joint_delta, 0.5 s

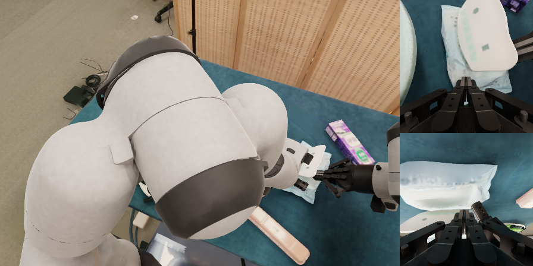R joints -47 18 38 -142 59 137 -8, 453 -185 92, 10 72 -69, -99 15 0, 1. L joints -56 28 16 -144 9 202 -83, 431 -116 51, 42 -30 -86, -30 -94 18, 1. Camera 6 -4 823, 50 23 -83, 41 -91 0

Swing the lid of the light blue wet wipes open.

R502504506505498506509499 L504537487516499496492499
